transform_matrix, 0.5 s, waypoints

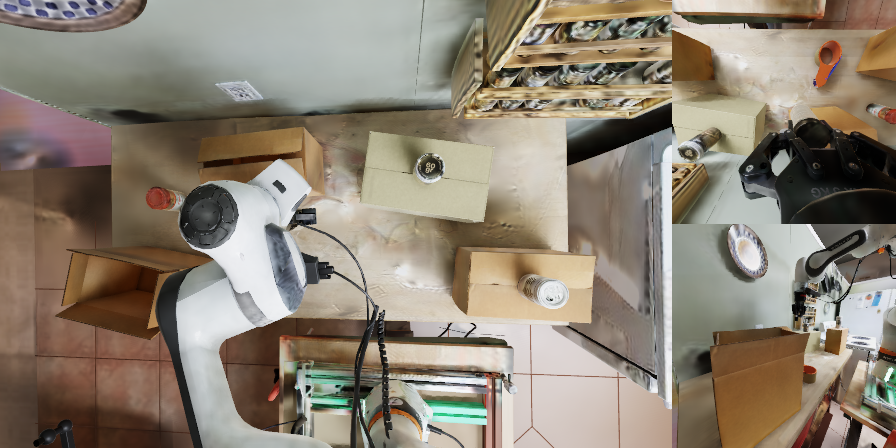R 467 197 304, 3 1 -100, -3 100 1, 49. Camera 449 -2 1062, 1 14 -99, 0 -99 -14
matrix: -0.999 -0.033 0.026 0.467 -0.033 0.999 0.010 0.197 -0.026 0.009 -1.000 0.304; gripper: 0.049

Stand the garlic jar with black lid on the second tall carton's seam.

matrix: -1.000 -0.028 -0.009 0.575 -0.028 1.000 -0.001 0.287 0.009 0.000 -1.000 0.344; gripper: 0.009
